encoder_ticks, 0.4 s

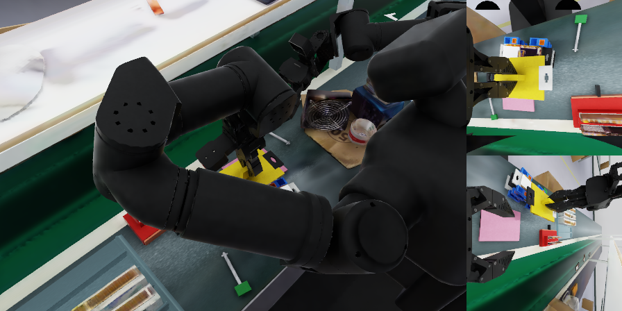R joints -56 -67 69 -111 -50 15 48, 422 -73 153, 1 83 -55, 100 -1 0, 75. L joints 58 139 72 -136 -90 -65 10, 313 88 157, 3 -24 -97, 99 -11 6, 12. Camera -56 497 862, 47 -44 -77, -69 -73 0
1406,1290,2828,785,1475,2224,2597,75,2712,3630,2867,506,1026,1306,2159,12

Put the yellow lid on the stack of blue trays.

1406,1290,2828,785,1475,2224,2597,75,2721,3684,2859,468,978,1327,2219,0
